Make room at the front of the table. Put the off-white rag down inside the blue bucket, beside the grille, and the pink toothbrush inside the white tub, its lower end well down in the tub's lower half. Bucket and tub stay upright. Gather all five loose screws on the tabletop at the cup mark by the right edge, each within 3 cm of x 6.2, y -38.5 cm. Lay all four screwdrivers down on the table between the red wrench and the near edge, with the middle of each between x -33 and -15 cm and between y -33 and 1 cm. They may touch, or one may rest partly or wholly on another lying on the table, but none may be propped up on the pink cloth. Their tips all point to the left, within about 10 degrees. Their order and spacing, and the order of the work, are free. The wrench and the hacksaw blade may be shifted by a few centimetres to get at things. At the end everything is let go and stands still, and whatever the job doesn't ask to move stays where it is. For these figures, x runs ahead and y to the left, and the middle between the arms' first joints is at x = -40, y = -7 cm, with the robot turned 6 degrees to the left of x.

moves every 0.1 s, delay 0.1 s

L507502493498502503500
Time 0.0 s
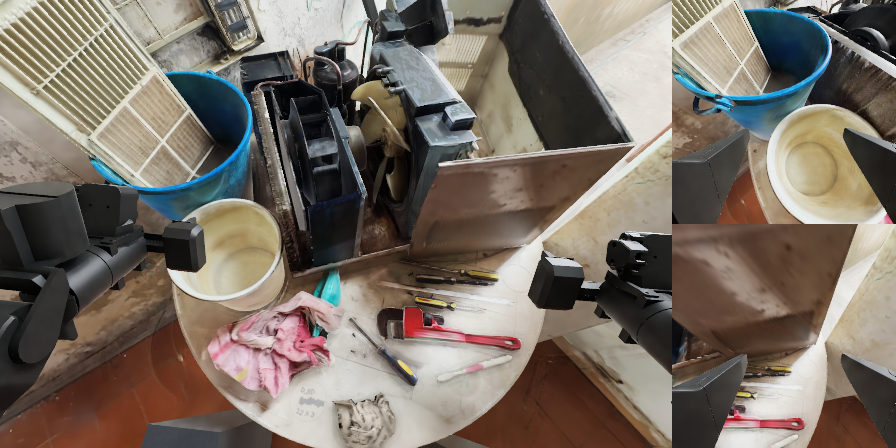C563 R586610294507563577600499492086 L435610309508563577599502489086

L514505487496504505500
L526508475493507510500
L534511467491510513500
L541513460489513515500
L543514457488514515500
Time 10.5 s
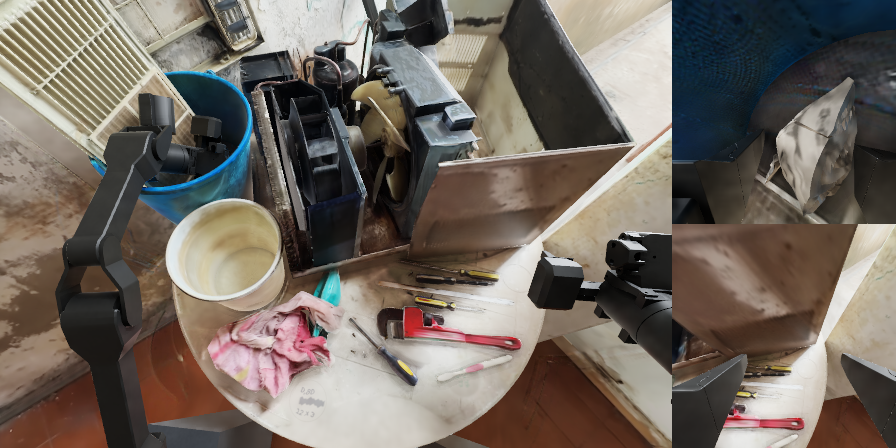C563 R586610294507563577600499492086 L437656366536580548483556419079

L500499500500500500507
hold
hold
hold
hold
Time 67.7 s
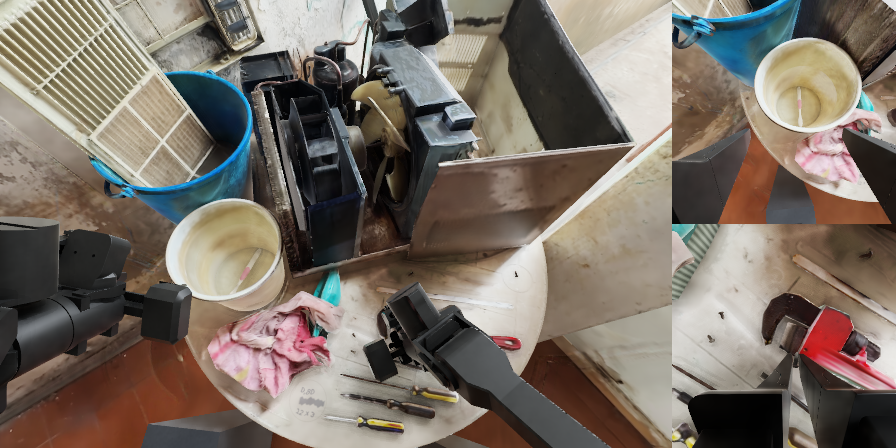C563 R540671278490596528593499537004 L437612283511584554598500481085

R561497530501508500496
R561498530502508501496
R561500531502509501496
R561503531501509501496
R560506530501508500496
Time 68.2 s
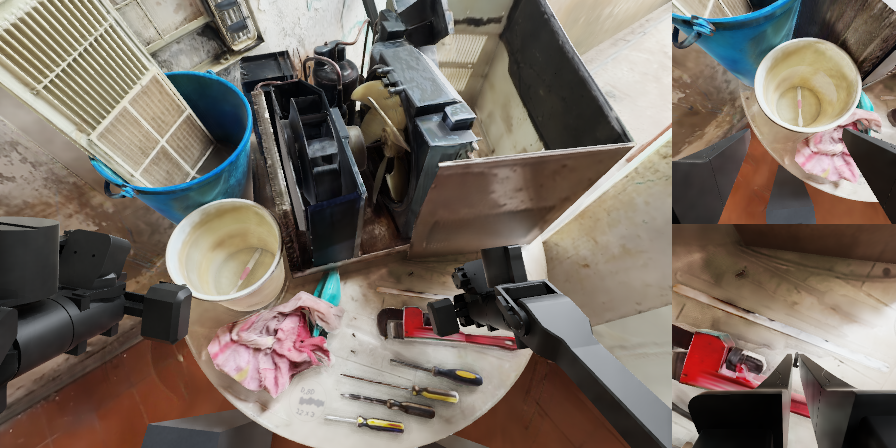C563 R570671294494595531598500521004 L437612283511584554598500481085

R558507529502508500496
R556507529502508500496
R547507524501506501496
R539506519501505501496
R524510513501503501496
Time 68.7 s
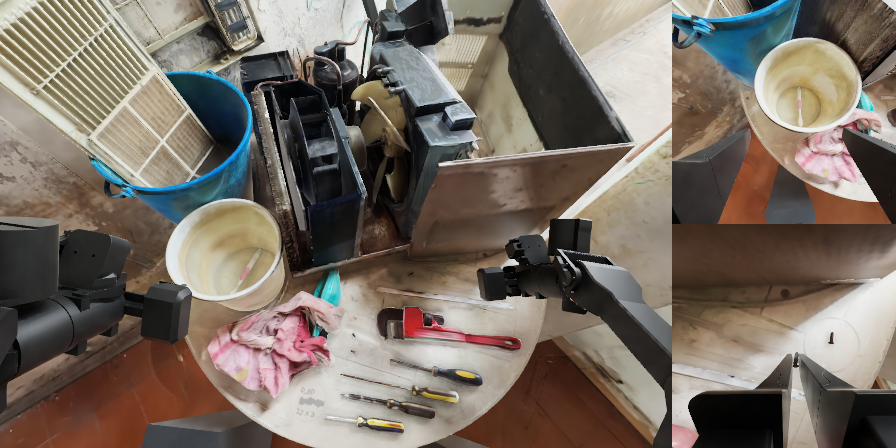C563 R595674307496594534600501509004 L437612283511584554598500481085

R514514507
R505516503
R500516501
R499510500500501500514
R500504499500501500509
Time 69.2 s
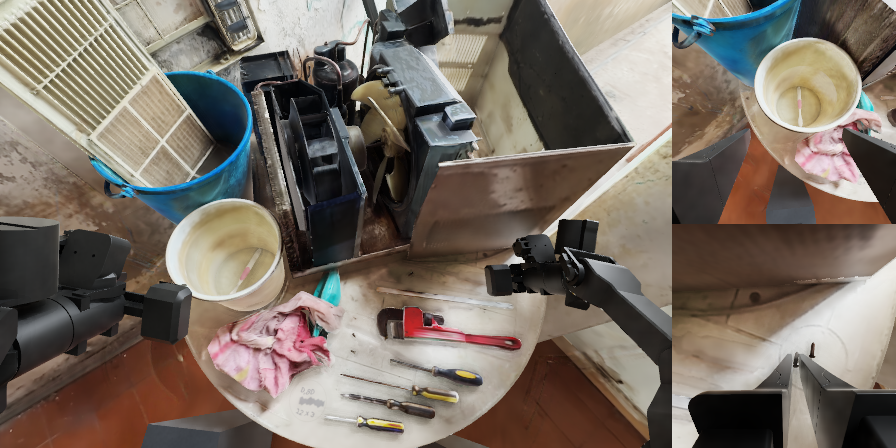C563 R599681309496594534600501508005 L437612283511584554598500481085

R501500500500500499507
R499500500499499500495
R500500500500500500505
hold
hold
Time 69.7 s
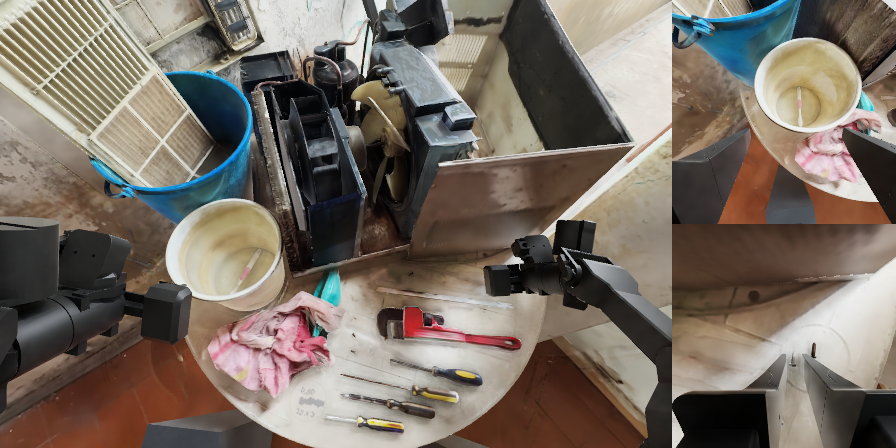C563 R599681309497594534600501507013 L437612283511584554598500481085

hold
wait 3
R498490500
R498480500
R484479500503500500512
R471484498505501500512
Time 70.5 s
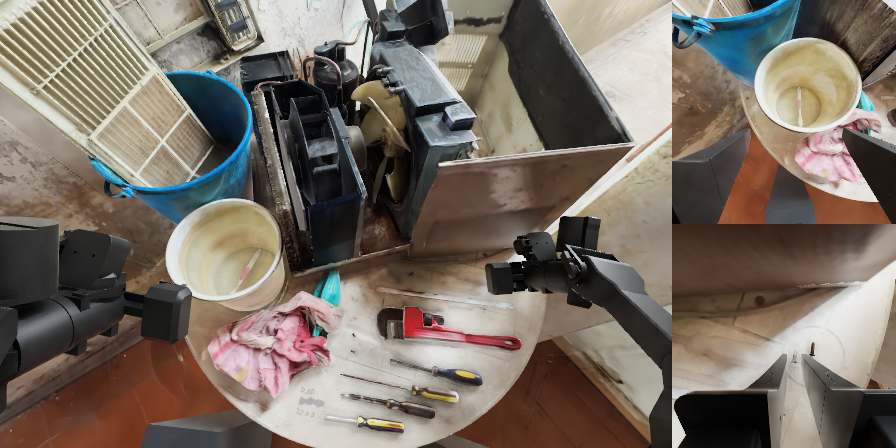C563 R597675309497593535600500508019 L437612283511584554598500481085

R452489497508502500505
R442490497510503500500
R435494497511504500500
R434498496511504500500
R436502496511503500500
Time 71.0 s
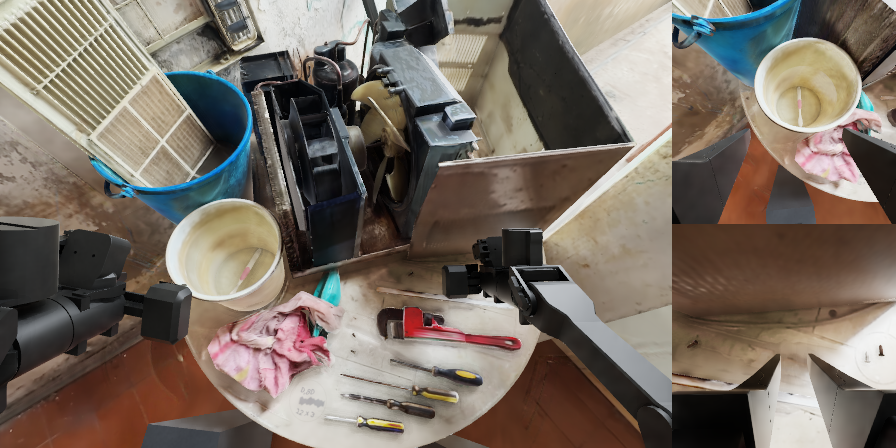C563 R568671307499586551600499503024 L437612283511584554598500481085

R438505496511503500500
R449505498509502500500
R458506498507502500500
R472506498505502500500
R481505498504501500500
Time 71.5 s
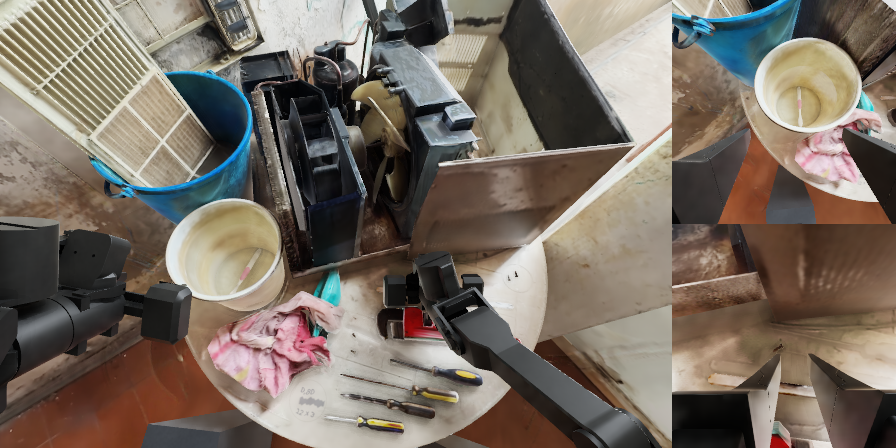C563 R544673306501577563600498500024 L437612283511584554598500481085

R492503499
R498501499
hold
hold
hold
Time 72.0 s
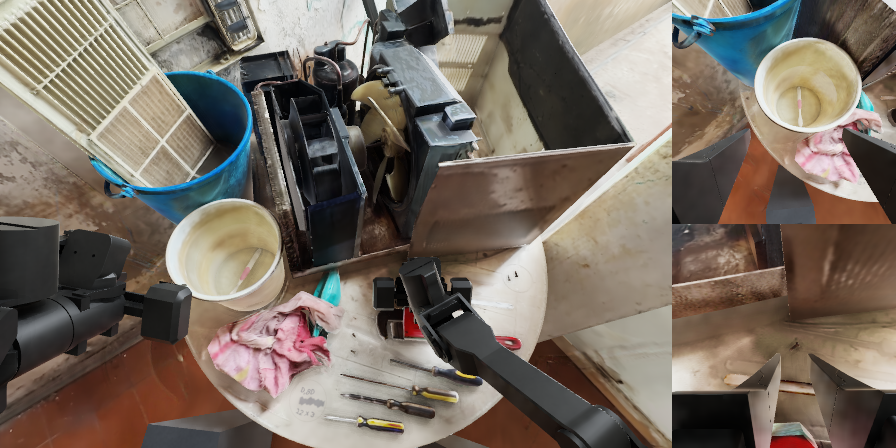C563 R542674306502576565600498500024 L437612283511584554598500481085

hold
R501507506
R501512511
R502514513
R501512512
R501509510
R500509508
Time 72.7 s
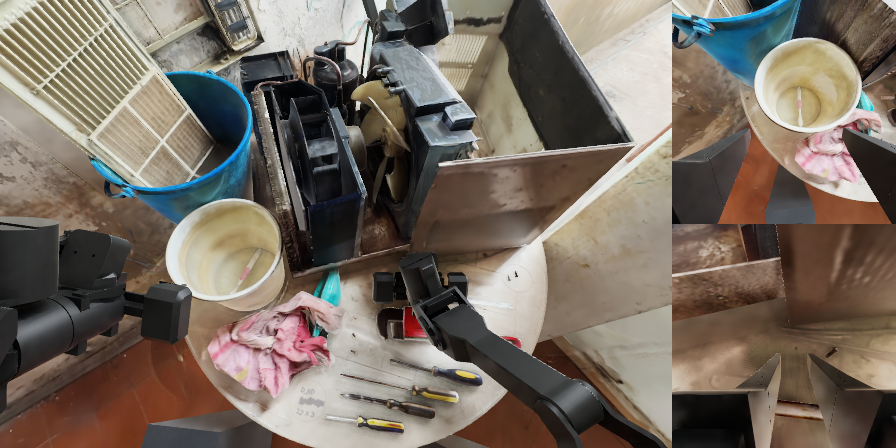C563 R543680311502576565600498499024 L437612283511584554598500481085

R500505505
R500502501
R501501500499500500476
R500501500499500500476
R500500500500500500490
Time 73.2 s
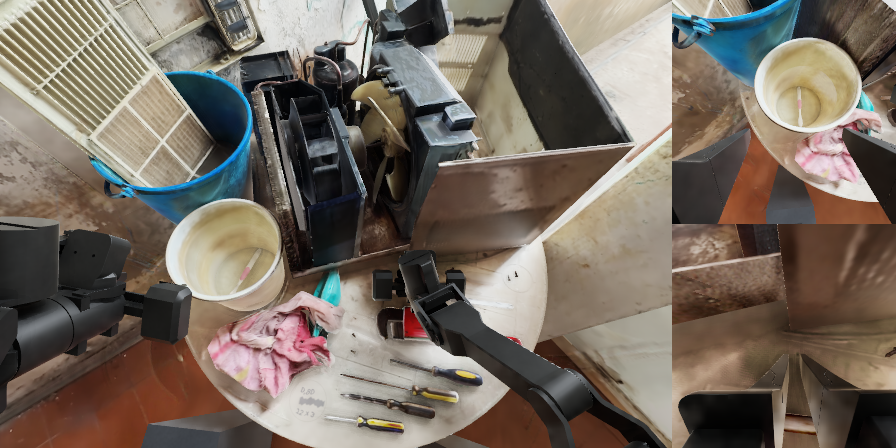C563 R542681312502577564600498499000 L437612283511584554598500481085

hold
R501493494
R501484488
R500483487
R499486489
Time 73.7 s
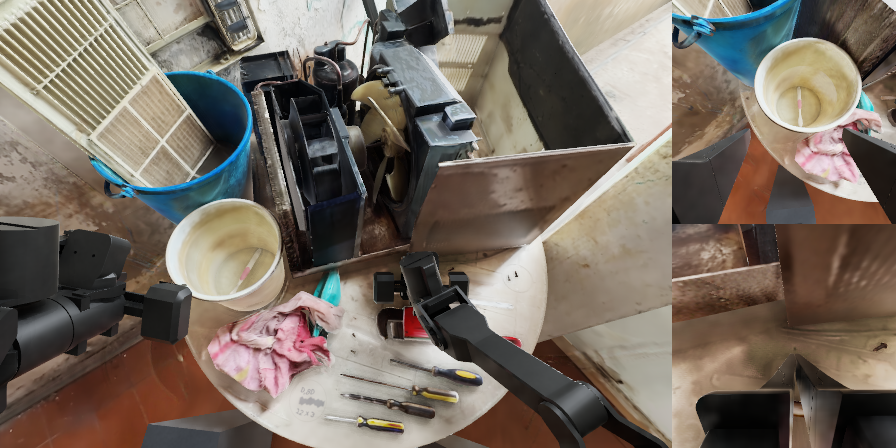C563 R542676309502576565600498500000 L437612283511584554598500481085

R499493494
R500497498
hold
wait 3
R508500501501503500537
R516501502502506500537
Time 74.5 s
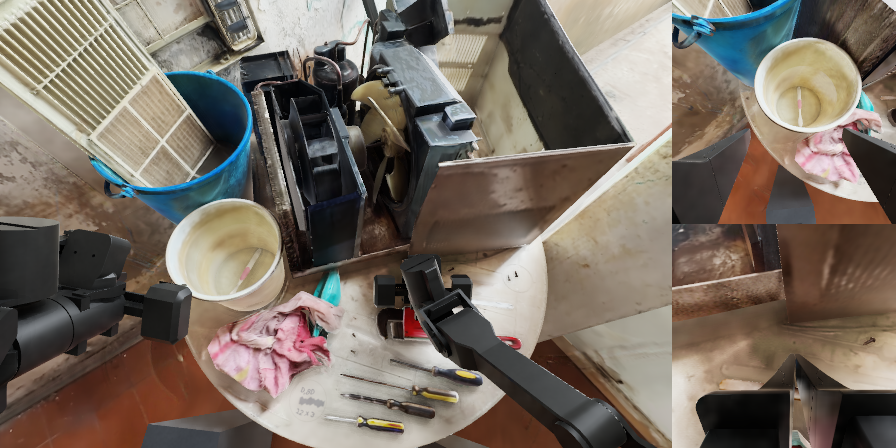C563 R543674307502576565600498499008 L437612283511584554598500481085

R529501503504510499528
R537501504505513499506
R536500505505513499500
R531501504505511499500
R522500503504507500500
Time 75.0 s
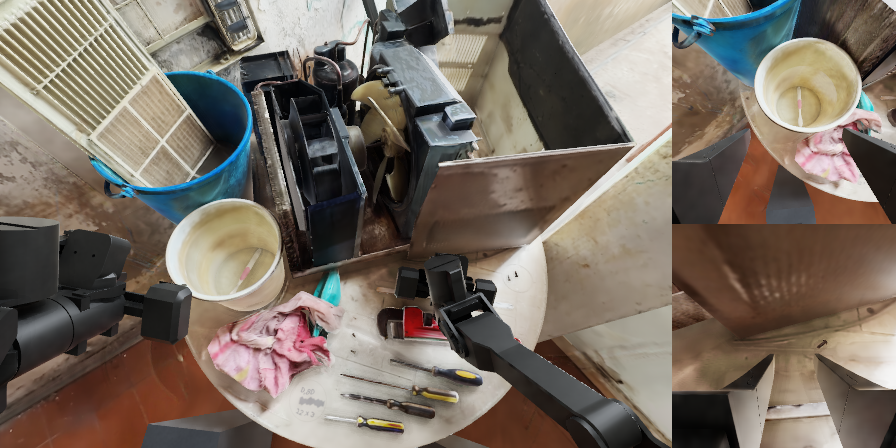C563 R559675309517571569598497479035 L437612283511584554598500481085

R516500502503505500500
R507500501
R502501500
hold
hold
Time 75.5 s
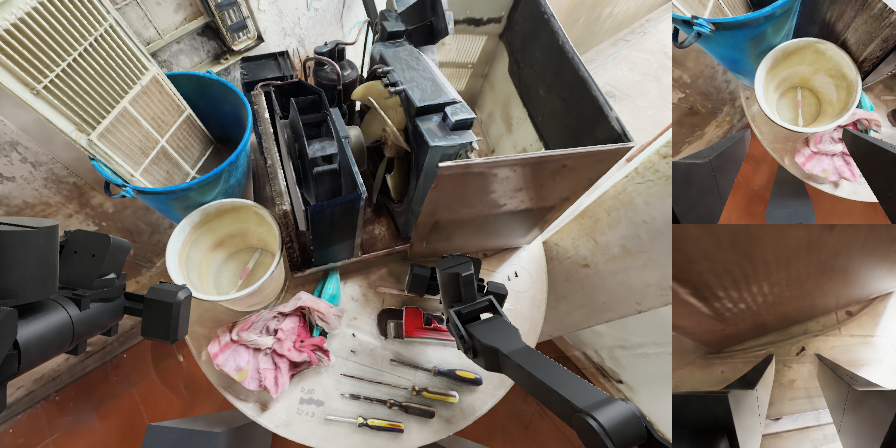C563 R563674310520569570597498475035 L437612283511584554598500481085

R502505505
R504511509
R505512511
R503511510
R503508509
R502507508
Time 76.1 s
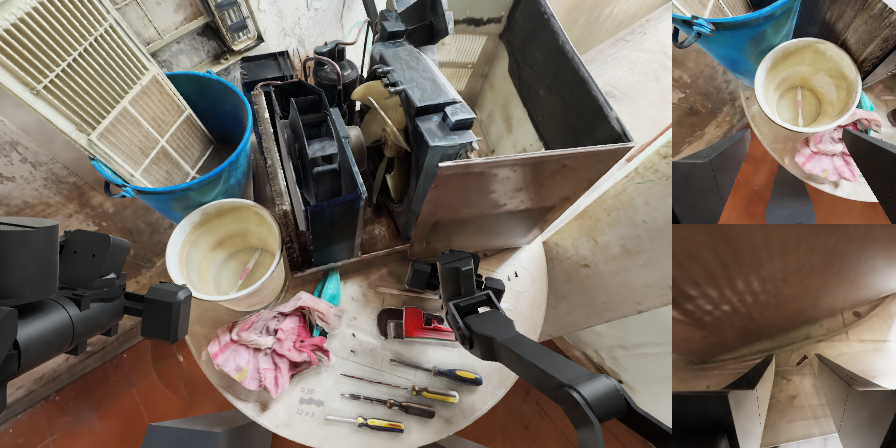C563 R564680314520569570597498475035 L437612283511584554598500481085

R501504505
R500501502
hold
hold
R499500500500499500489
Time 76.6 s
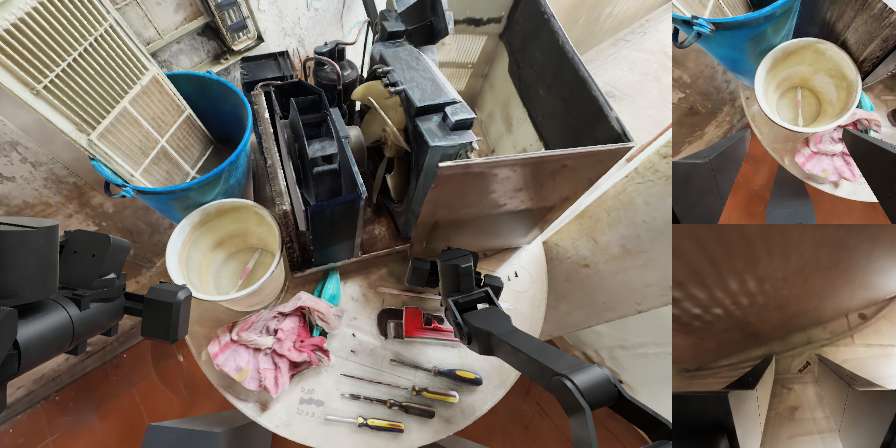C563 R565681316520569570597498474035 L437612283511584554598500481085

R500500500500500500489
R500501499499500500488
R500502500499500500493
R499500501500500500490
hold
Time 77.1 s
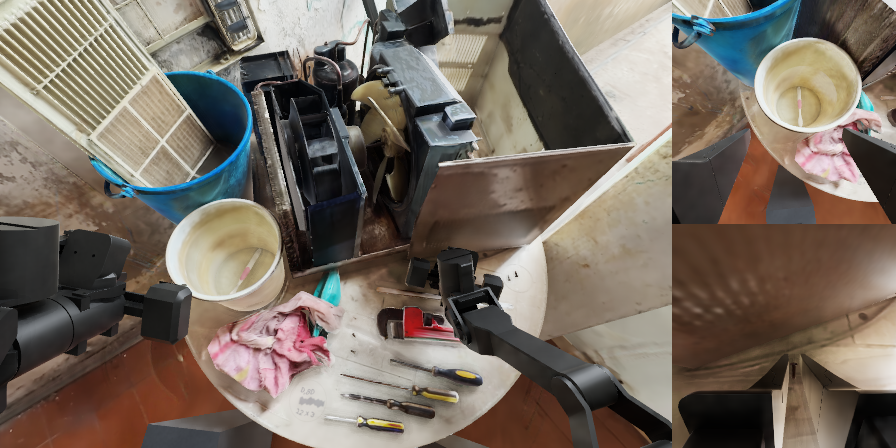C563 R565681316520569570597498475012 L437612283511584554598500481085

R500501499500500500488
R500500500500500500493
hold
hold
R498493493
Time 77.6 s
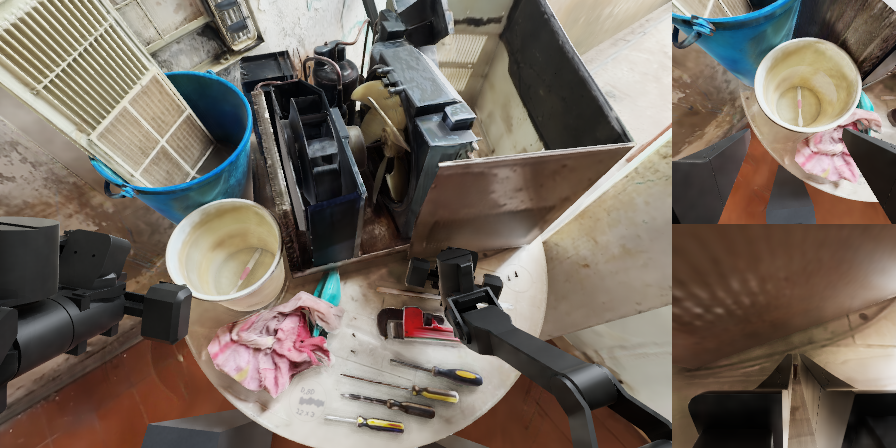C563 R565681316519569570597498475004 L437612283511584554598500481085

R497486487
R496484486
R497486489
R499492494
R500497498
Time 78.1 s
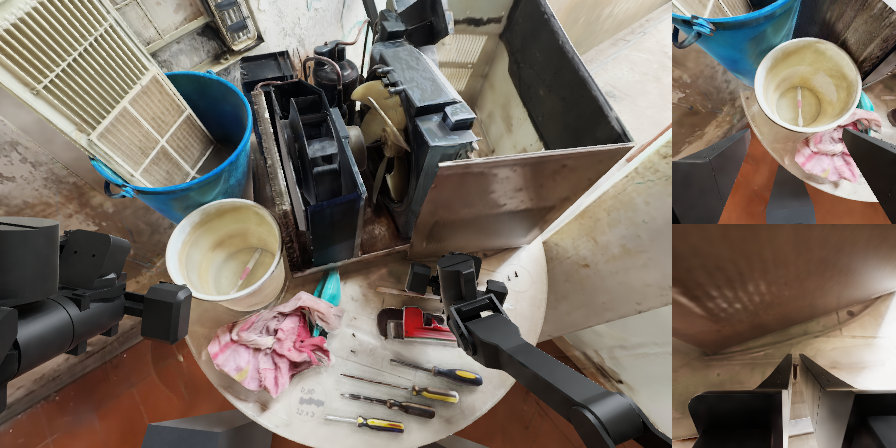C563 R563675310519569569597498475004 L437612283511584554598500481085

hold
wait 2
R511497499500502502496
R522495499500505504496
R541492498500510508496
R554491497499513511496
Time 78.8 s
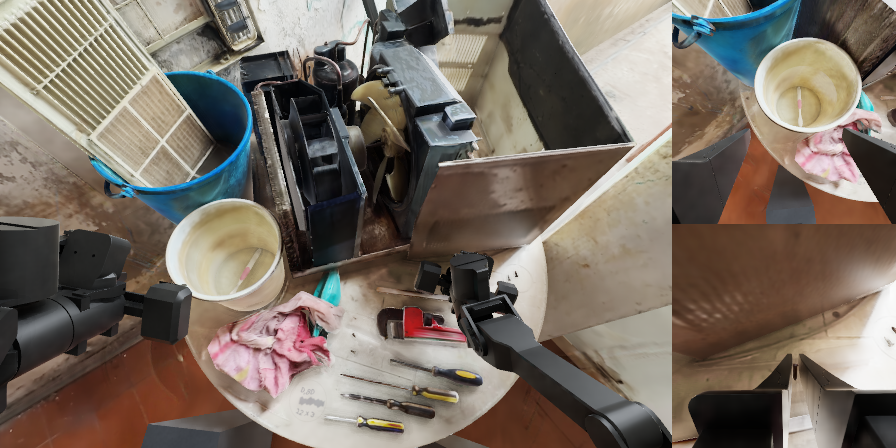C563 R572673310521570568595502468004 L437612283511584554598500481085

R562494496499515512496
R562499495499515512496
R553502497500513510496
R545505498500512508496
R527510499500507505496
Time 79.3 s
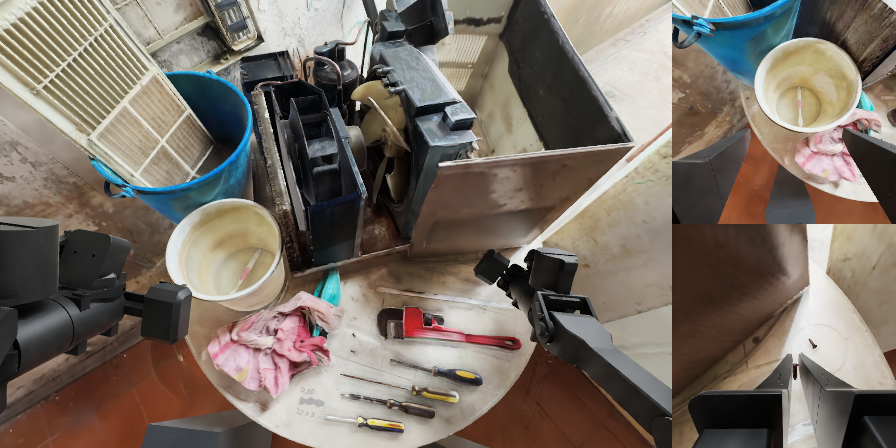C563 R599673308523576561582519446004 L437612283511584554598500481085

R517514499500504503496
R506516500
R502516500
R500510500500500500514
R500503500500500500509
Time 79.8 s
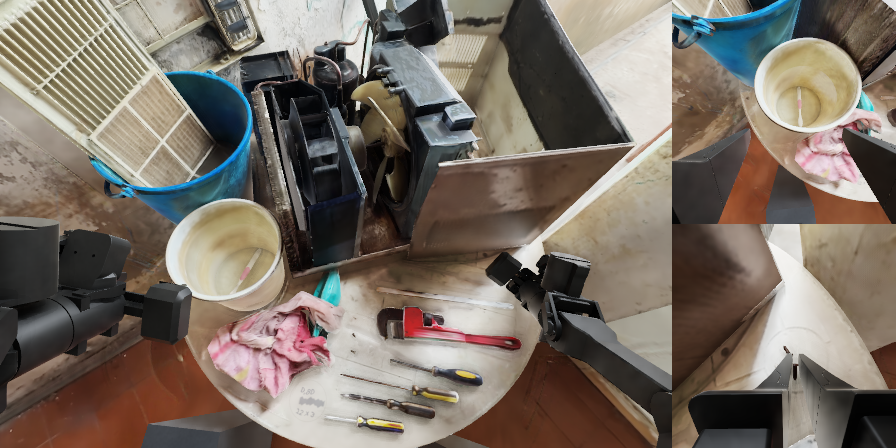C563 R604680308523577560579521443005 L437612283511584554598500481085

R501500500500500500507
R501498501500500500495
R500499501500500500505
hold
hold
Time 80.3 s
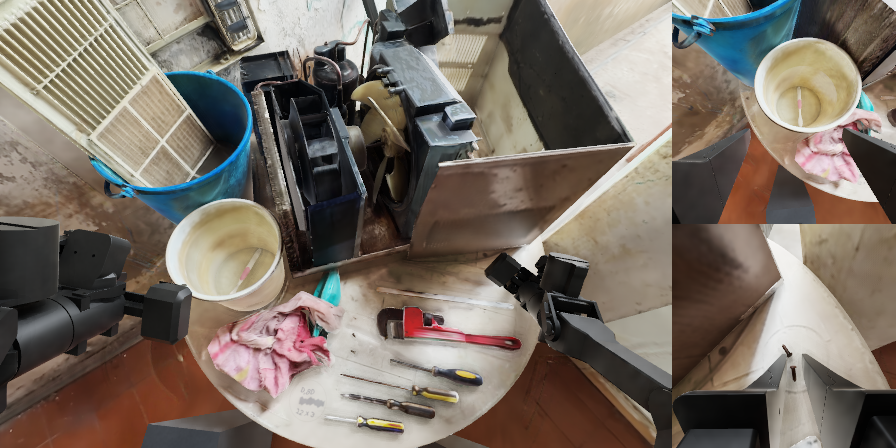C563 R604680308523577560579521443012 L437612283511584554598500481085

hold
hold
R499490500
R498481499
R485479496497494497508
R474485492493489495508
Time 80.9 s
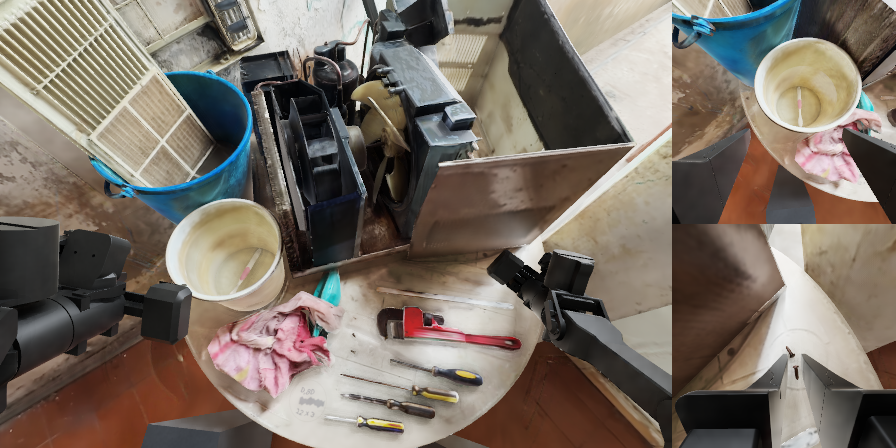C563 R602674307522577559580520444016 L437612283511584554598500481085

R455490485489482494500
R444491481487477493500
R437492479487473492500
R437493479487472492500
R436494479488472494500
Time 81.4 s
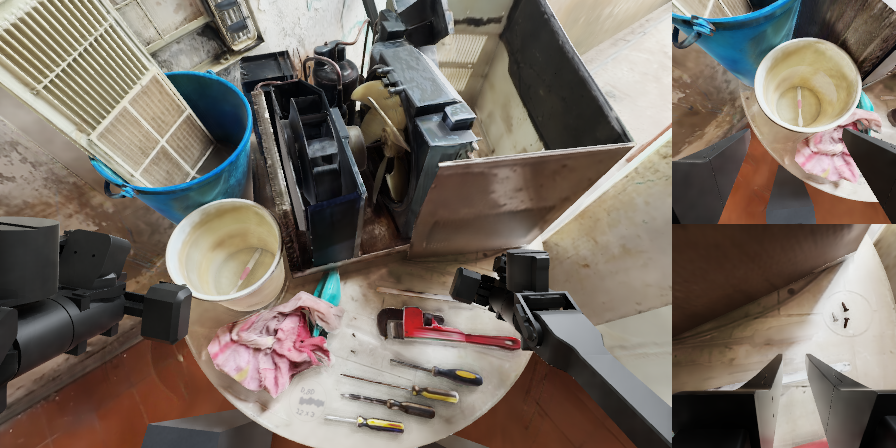C563 R575670298510587548598500479020 L437612283511584554598500481085

R436496478489471495500
R435498478490470496500
R435500478491470496500
R435502478492470497500
R435504478493469499500
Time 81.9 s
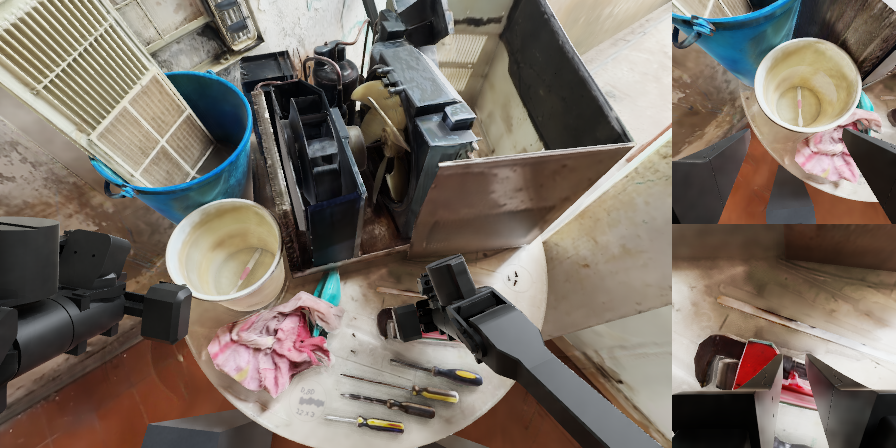C563 R543669287495594534595494531020 L437612283511584554598500481085

R437506479494470500500
R440506480495471500500
R450506483497476501500
R458505486498480501500
R472503490499486501500
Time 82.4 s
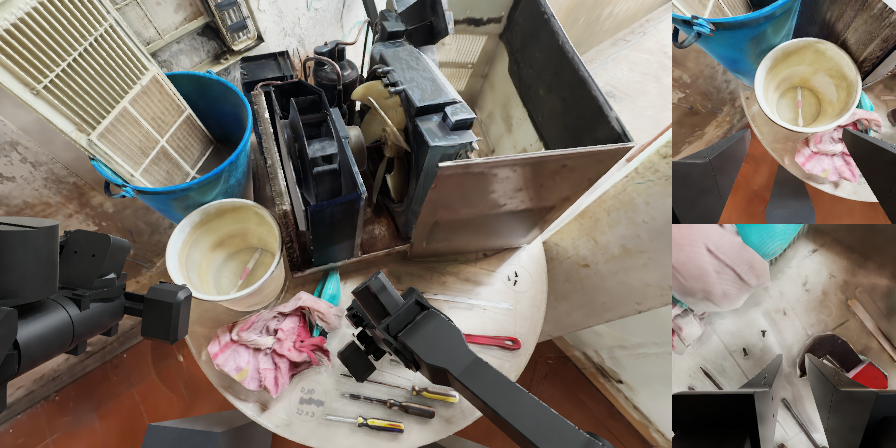C563 R515673277481596520571499570020 L437612283511584554598500481085

R480501494499490501500
R491500497500495501500
R497500500
hold
hold
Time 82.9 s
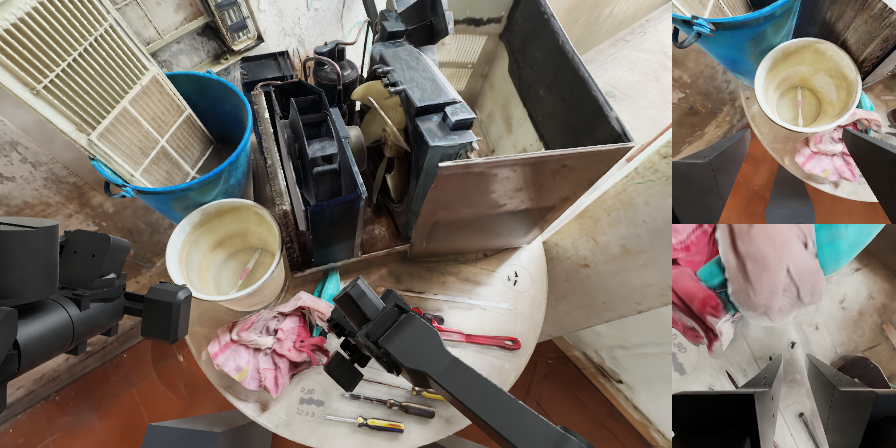C563 R511673275479596518565500576020 L437612283511584554598500481085

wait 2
R498507502
R496515504
R496517503
R497516503
R496513503
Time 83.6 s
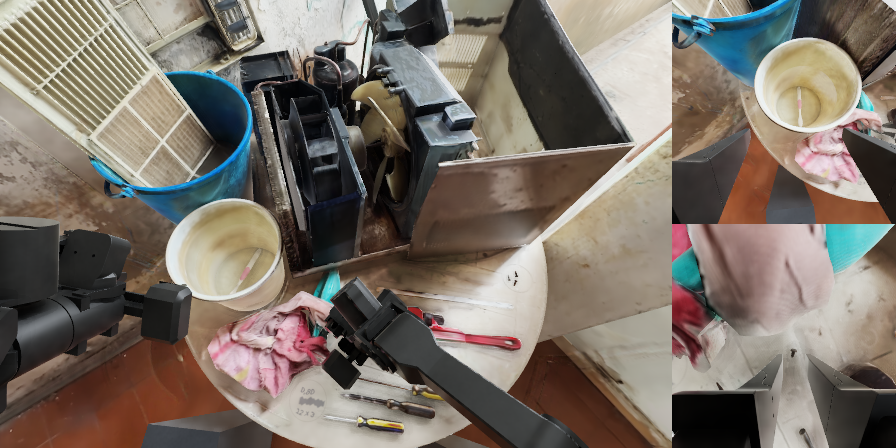C563 R509679277478596518565500576020 L437612283511584554598500481085

R497512503
R499507501
R500503500
R500501499499500499479
R500500499499500499479
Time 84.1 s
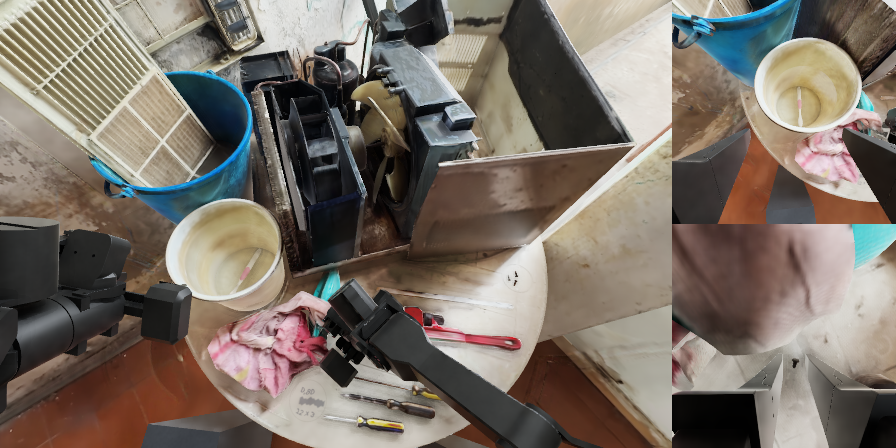C563 R508682277478596518564500577006 L437612283511584554598500481085

R501501500500500500493
hold
R503491497
R504481495
R504479496
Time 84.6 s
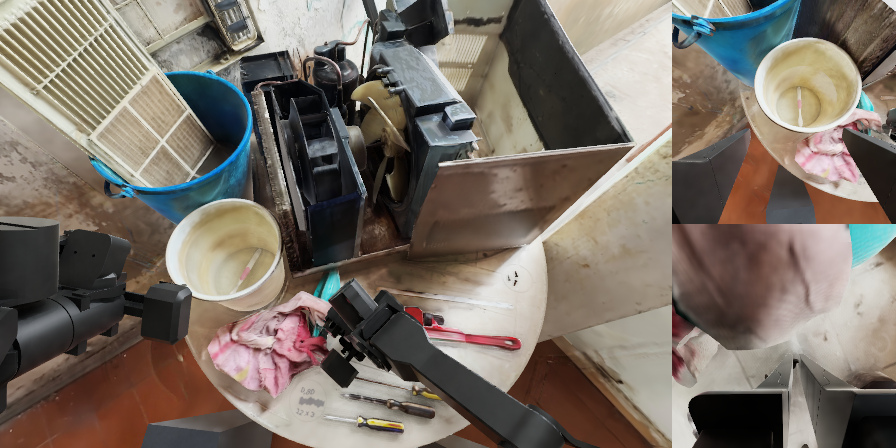C563 R510679276479596517565500576004 L437612283511584554598500481085

R502481498
R501489499
R500495500
hold
hold
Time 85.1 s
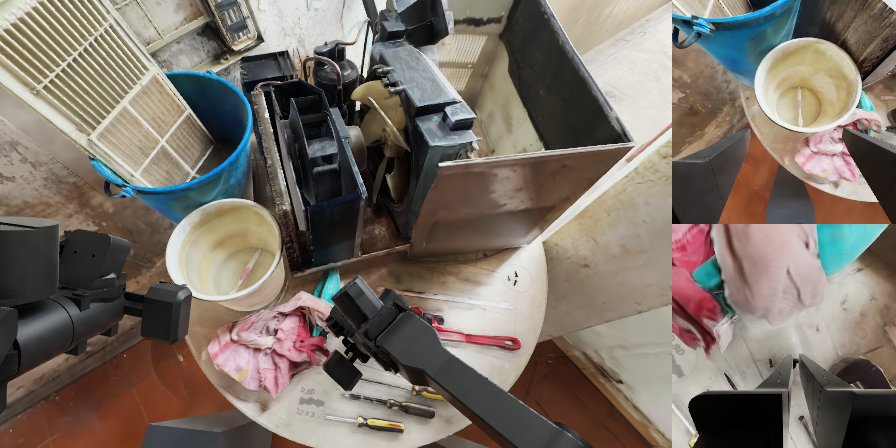C563 R510674276479596518565500576004 L437612283511584554598500481085

hold
R510498503500505500496
R519498506500509499496
R536497511500517499496
R547496515500522499496
R557495518501527499496
R560494519502528499496
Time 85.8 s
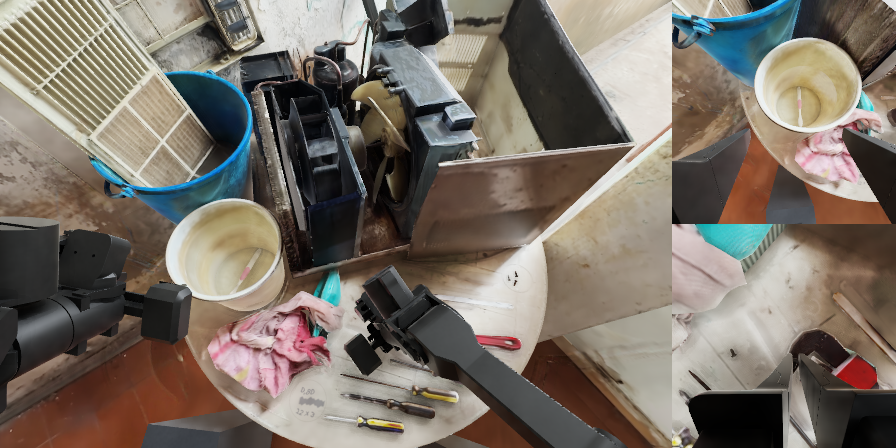C563 R528672282487596524584498554004 L437612283511584554598500481085

R563495518503528500496
R563495520504529501496
R562498519505529502496
R562499519505529503496
R562501519506528503496
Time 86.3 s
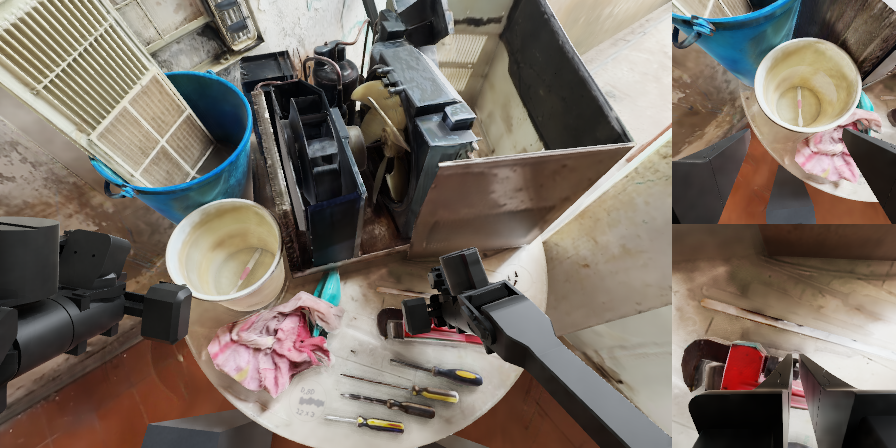C563 R559670292500594535600498506004 L437612283511584554598500481085

R562503519507528503496
R562505519508527504496
R562506519509527505496
R559506517509525505496
R554506517509523505496
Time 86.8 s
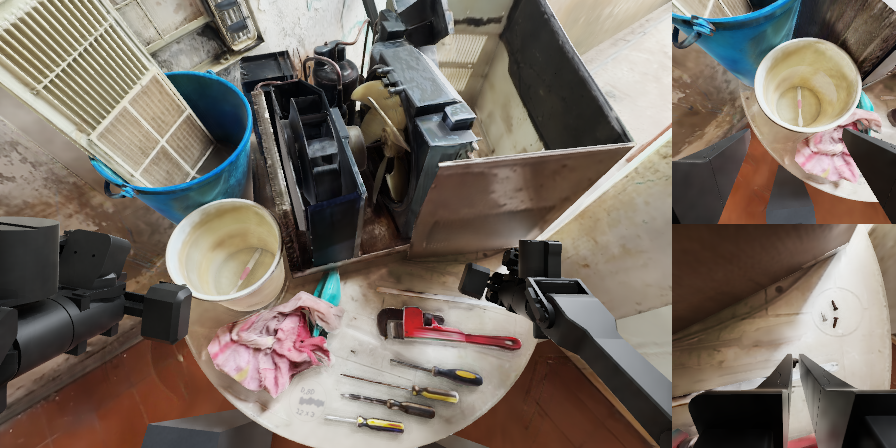C563 R591672302514588545591507459004 L437612283511584554598500481085

R544506515508519504496
R536505512507515504496
R521509508504509503496
R512514505502505502496
R504516502
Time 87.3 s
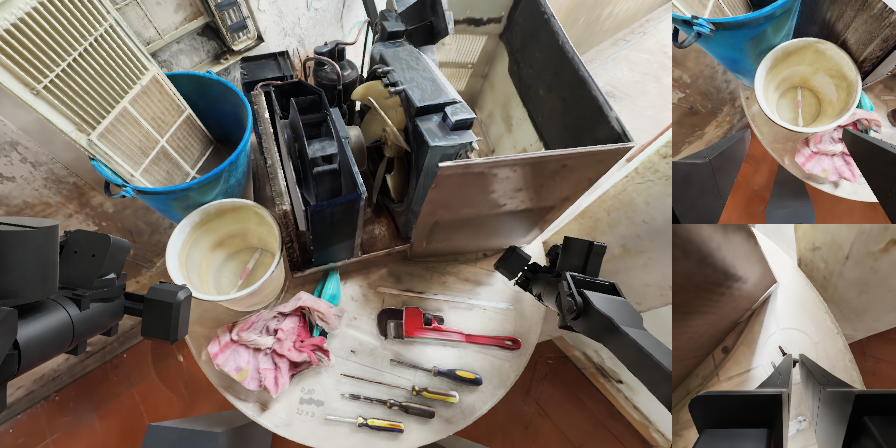C563 R606676307519585549579517440004 L437612283511584554598500481085

R501516499
R500509500500500500514
R500503500500500500509
R499500500500500500508
R499501499500500500495
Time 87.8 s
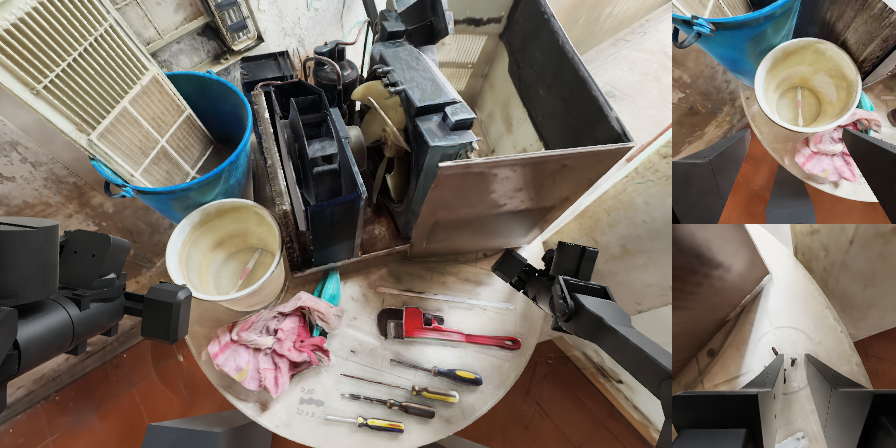C563 R606680307520585549578517440008 L437612283511584554598500481085

hold
hold
hold
hold
R500491500
R499482500
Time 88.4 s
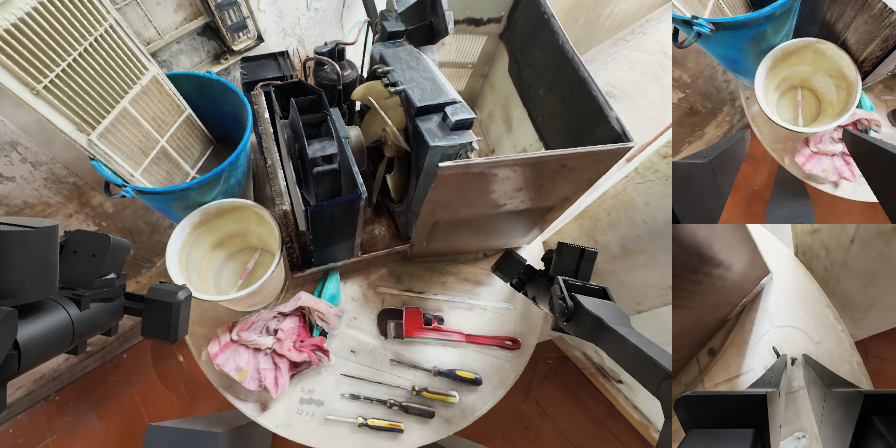C563 R606679307519585549578517440013 L437612283511584554598500481085

R488482496498495499507
R477486491495490498507
R460491484493483496500
R451493479491479495500
R443494477491476495500
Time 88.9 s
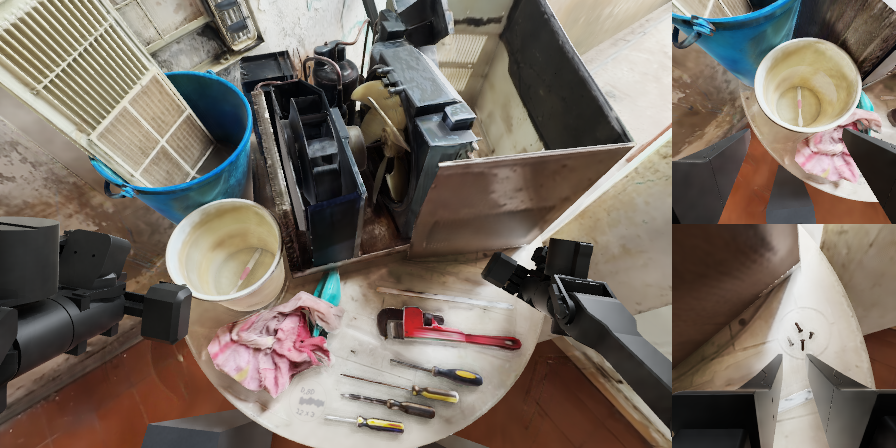C563 R592672301513588545590509456020 L437612283511584554598500481085

R441493477491475495500
R441495475492474495500
R441496475492473496500
R441498475493473496500
R440499476494473497500
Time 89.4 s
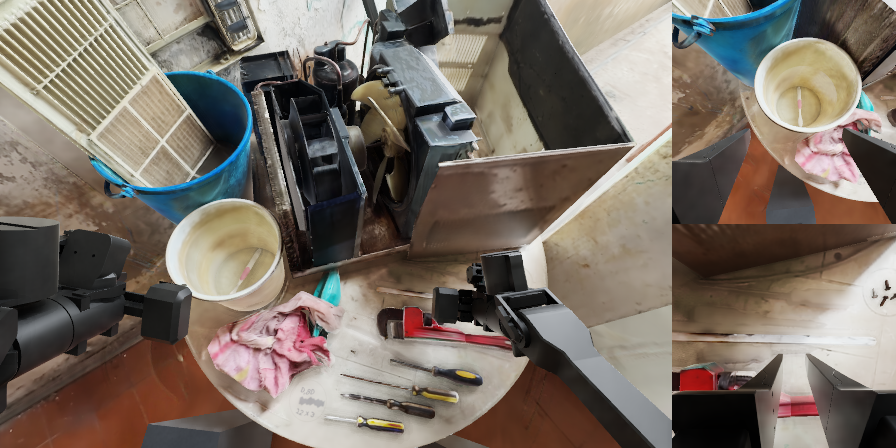C563 R563669289502593536600498500020 L437612283511584554598500481085

R440501476495473498500
R441501476495472499500
R441503476496472499500
R440504476497472499500
R442505477498474500500
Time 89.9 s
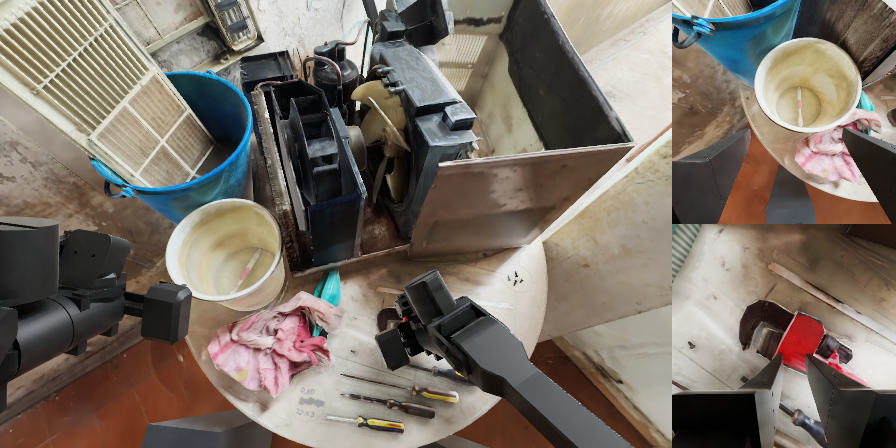C563 R533670277489596526588497547020 L437612283511584554598500481085

R446505478499475501500
R457505482499480501500
R463504485500483501500
R475502491500488500500
R482502493500491500500
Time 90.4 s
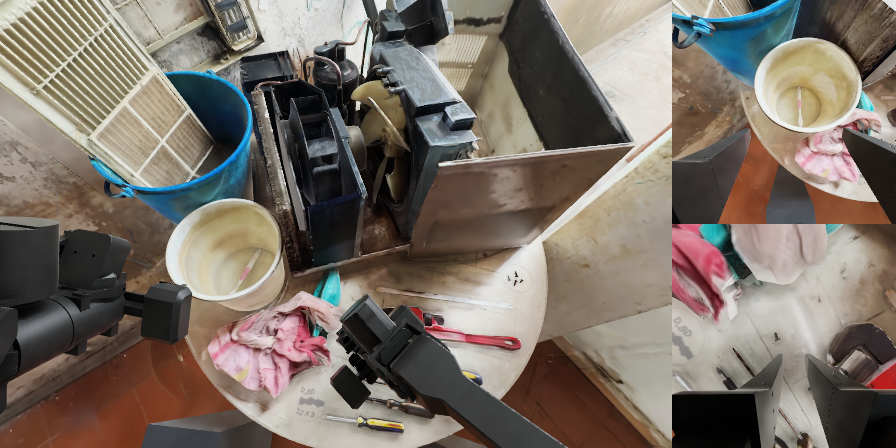C563 R512673268480596519568499574020 L437612283511584554598500481085

R491500497500496501500
R497501499
hold
hold
hold
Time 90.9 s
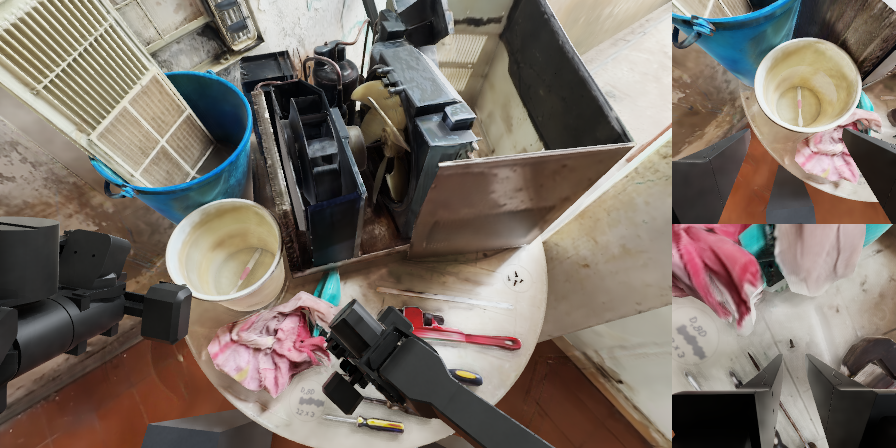C563 R510673267479596518565500576020 L437612283511584554598500481085

hold
R498508501
R496515503
R496517504
R496515504
R497514502
R497511502
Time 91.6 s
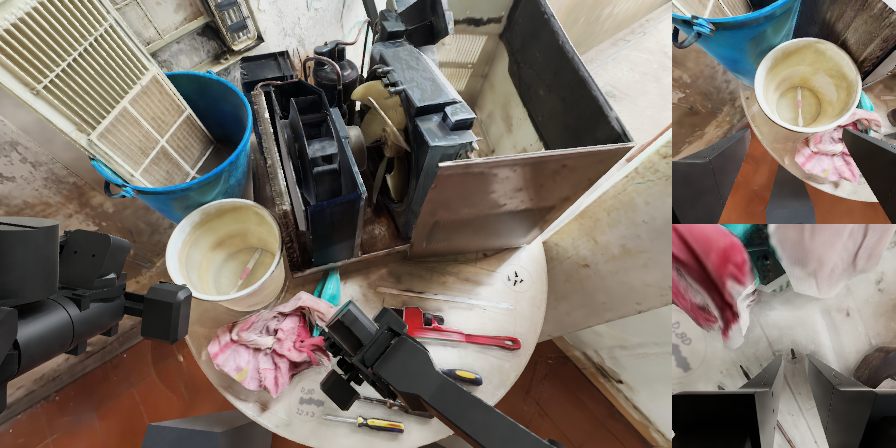C563 R509680269479596518565500576020 L437612283511584554598500481085

R498506502
R499502501
R500500500500500500480
R500500500500500500480
R500501500500500500494
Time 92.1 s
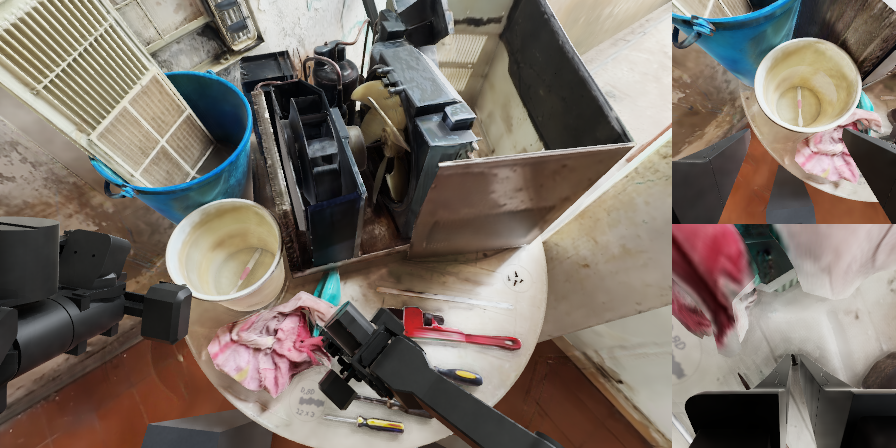C563 R508682268478596518565501576004 L437612283511584554598500481085

hold
R502491498
R504481496
R504478496
R503481497
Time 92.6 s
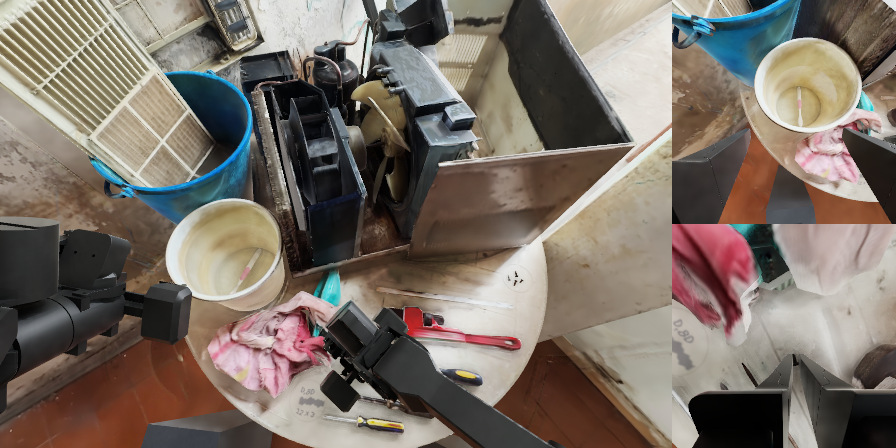C563 R509676267479596518565500576004 L437612283511584554598500481085

R502489499
R501496500
hold
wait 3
R510498504501500499496
R519497509
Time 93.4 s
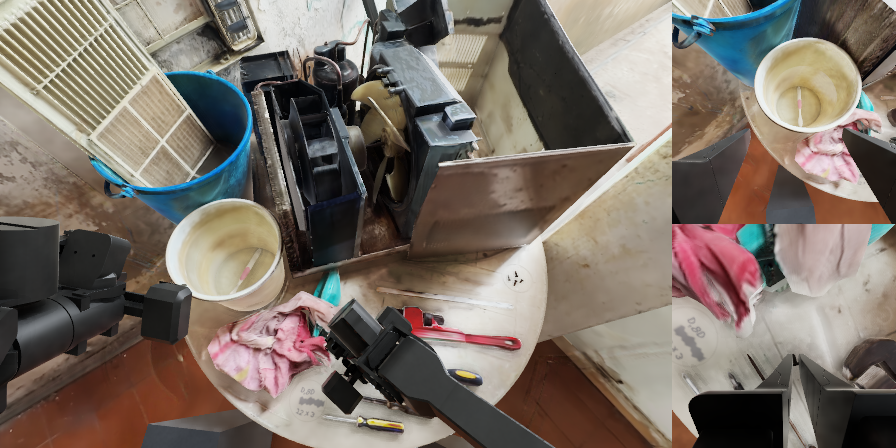C563 R511673268479596518565500576004 L437612283511584554598500481085

R538496516503500499496
R551495520504500499496
R560494524505501499496
R563495525505501498496
R564496526505500498496
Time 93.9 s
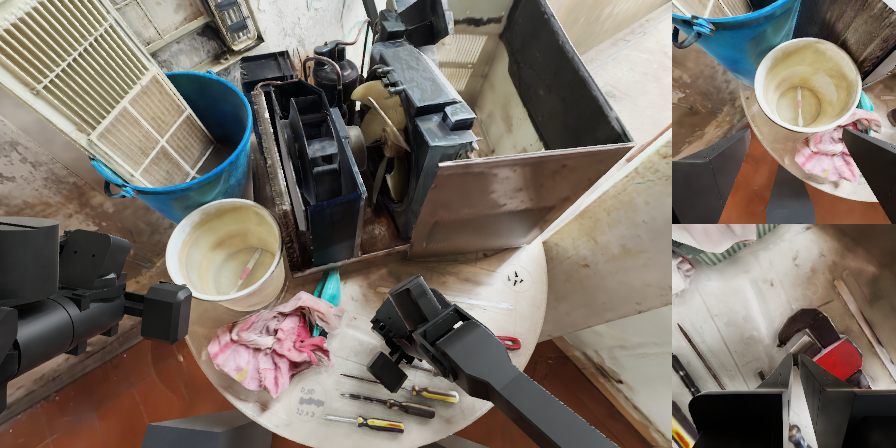C563 R536671279481595525566494575004 L437612283511584554598500481085

R564496526505500499496
R564499526505501499496
R564501526505501498496
R564503526505500498496
R564504527505500499496
